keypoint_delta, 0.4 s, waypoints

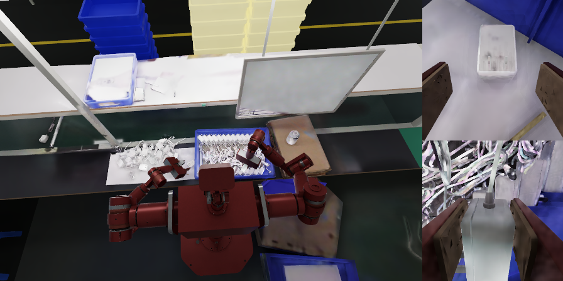R 201 1300 517, -1 100 1, 86 1 -51, 25. L -188 1353 541, 53 73 43, 62 1 -79, 58. Camera 1401, -1 88 47, 100 1 0

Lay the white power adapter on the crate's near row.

R501522501523501484479500510 L512516509504499496499500503
